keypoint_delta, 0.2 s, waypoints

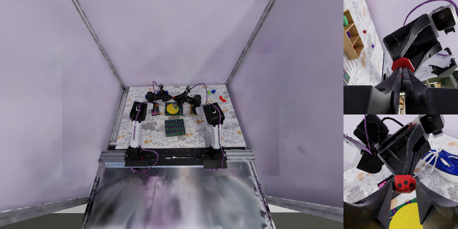R 14 784 628, -91 -19 37, 30 32 90, 33. L -18 792 640, 98 -13 16, -11 -98 -16, 3. Camera 958, -2 86 50, 100 2 0

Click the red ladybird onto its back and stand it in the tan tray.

R500500500510511530490489470 L500500500500504500499495499
